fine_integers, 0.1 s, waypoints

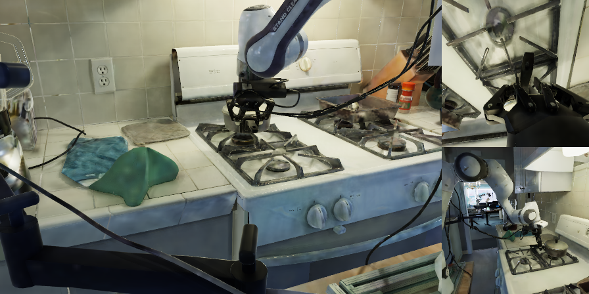R 629 133 48, 20 -7 -98, 29 96 0, 44. Camera -286 581 395, 86 -34 -37, -37 -93 0
62875,13324,4795,4338,29006,-519,4436

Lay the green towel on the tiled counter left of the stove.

62443,13492,6622,4442,28995,-534,4402
